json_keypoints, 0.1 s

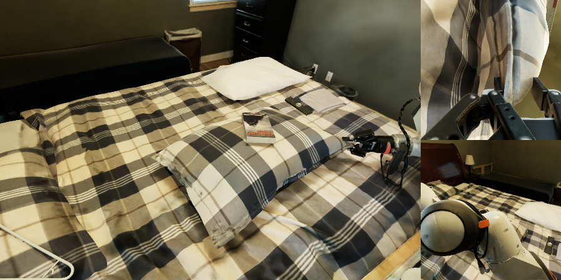R 460 -318 132, 65 74 -18, 13 12 98, 40. Camera 151 488 729, 66 -33 -67, -45 -89 0
{"arm": {"points": [381.7, -406.3, 153.0, 456.1, -321.6, 102.1, 463.9, -314.2, 161.3]}}

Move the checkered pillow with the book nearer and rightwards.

{"arm": {"points": [375.4, -438.5, 139.9, 448.2, -349.2, 104.2, 451.3, -345.4, 128.9]}}
